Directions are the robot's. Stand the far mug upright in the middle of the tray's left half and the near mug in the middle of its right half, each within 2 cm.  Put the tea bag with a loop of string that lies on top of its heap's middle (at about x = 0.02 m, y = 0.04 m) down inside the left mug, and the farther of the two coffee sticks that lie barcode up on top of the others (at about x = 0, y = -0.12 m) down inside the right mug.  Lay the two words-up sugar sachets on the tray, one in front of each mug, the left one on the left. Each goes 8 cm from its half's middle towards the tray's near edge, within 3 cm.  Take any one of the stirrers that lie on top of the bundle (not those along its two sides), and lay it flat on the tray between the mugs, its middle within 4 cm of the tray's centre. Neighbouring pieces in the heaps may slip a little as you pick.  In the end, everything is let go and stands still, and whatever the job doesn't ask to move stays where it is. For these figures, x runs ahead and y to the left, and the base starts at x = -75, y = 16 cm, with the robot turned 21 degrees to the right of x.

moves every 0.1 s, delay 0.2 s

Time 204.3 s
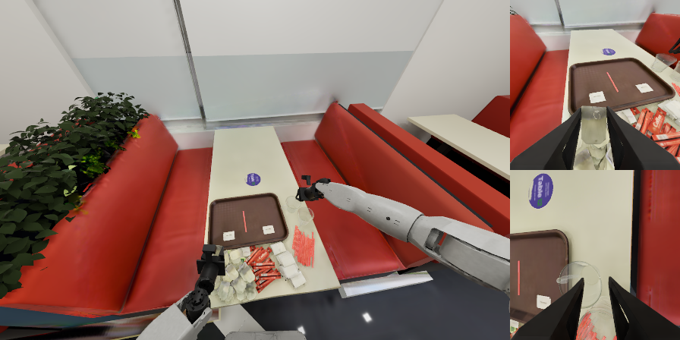C543 R561688392470588538595525516037e628602283 L461674319505541591600500495039e400625181 E500544

R498511498
R498504500
hold
R499499500500500500463e501494503
R499498500501500500463e502493503
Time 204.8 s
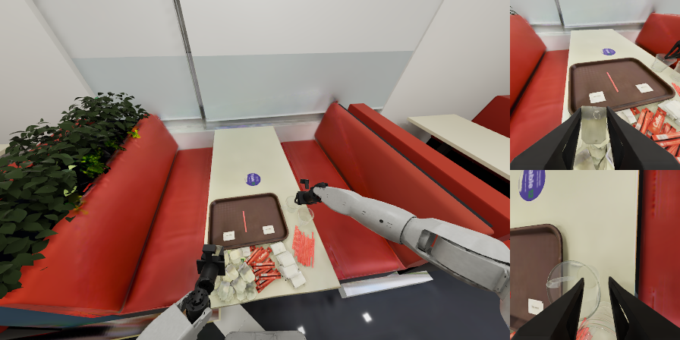C543 R560694391470588537595525516037e626605284 L461674319505541591600500495039e400625181 E500544

R500498500500499500477
R500497502500500500494
R499496502501500500494
R500496501501500500494
R501493501
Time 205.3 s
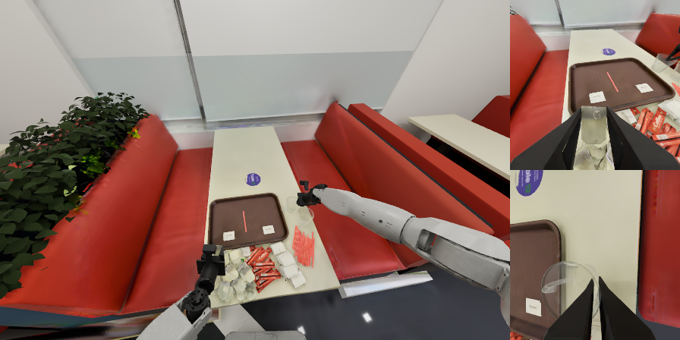C543 R560696390471589536595525516007e626604284 L461674319505541591600500495039e400625181 E500544

R499489501
R498480500
R498473500
R489474499
R483479499500499500494
